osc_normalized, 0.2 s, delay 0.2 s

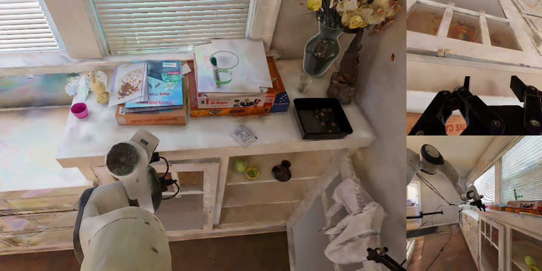R 726 48 382, 51 -4 -86, 6 100 0, 68. Camera 229 1 1135, 56 -21 -80, -33 -94 1

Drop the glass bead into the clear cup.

[0.120, 0.105, 0.087, 0.011, 0.113, -0.057, -0.53]
